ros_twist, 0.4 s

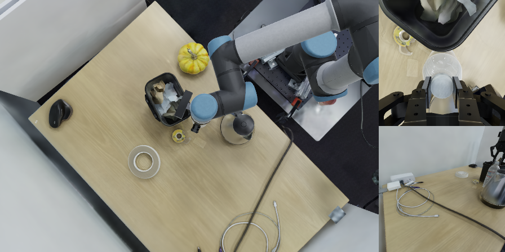R 481 -115 201, -1 1 -100, -93 -36 0, 25. Camera 598 -60 1476, -5 -5 -100, -70 71 0

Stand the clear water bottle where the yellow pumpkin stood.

twist: {linear: {x: 0.167, y: 0.104, z: 0.069}, angular: {x: -0.01, y: 0.01, z: 0.97}}
gripper: {position: 0.000}
